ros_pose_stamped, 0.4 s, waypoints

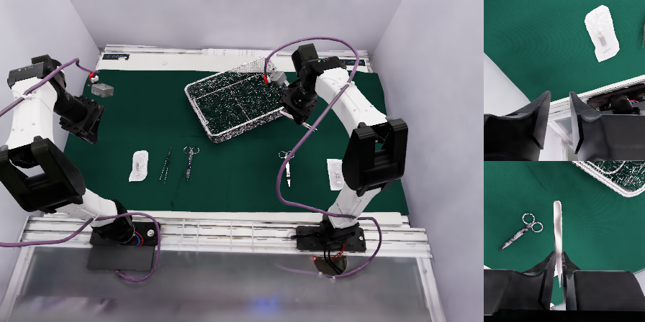R 336 -209 140, 22 18 -96, 82 -56 8, 8. L 240 406 163, 17 -8 -98, -40 -92 1, 28. Camera -185 -47 869, 45 1 -89, 3 -100 0
right_pose: {position: {x: 0.3365, y: -0.2095, z: 0.1401}, orientation: {x: -0.872, y: -0.467, z: -0.142, w: 0.029}}
right_gripper: {position: 0.0075}
left_pose: {position: {x: 0.2402, y: 0.4063, z: 0.1629}, orientation: {x: 0.975, y: -0.201, z: 0.093, w: 0.022}}
left_gripper: {position: 0.0277}

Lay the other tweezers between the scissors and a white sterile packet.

right_pose: {position: {x: 0.2730, y: -0.2530, z: 0.1123}, orientation: {x: -0.967, y: -0.196, z: -0.164, w: 0.011}}
right_gripper: {position: 0.0000}
left_pose: {position: {x: 0.2403, y: 0.4064, z: 0.1630}, orientation: {x: 0.975, y: -0.201, z: 0.093, w: 0.021}}
left_gripper: {position: 0.0278}
